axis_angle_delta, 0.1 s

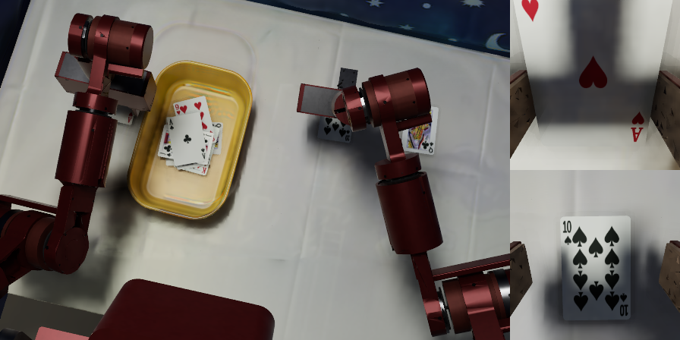R 531 -95 61, 34 2 -94, 6 -100 0, 65. L 460 273 21, -1 0 -100, -2 -100 0, 55. Camera 129 -41 1208, 22 5 -97, 22 -98 0

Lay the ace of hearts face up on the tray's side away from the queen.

right position: 0.0 0.1 0.1; rotation: -0.03 -0.97 0.26 0.3; gripper: 6.3
left position: 0.0 -0.3 -1.0; rotation: -0.81 -0.57 -0.12 0.1; gripper: 6.8
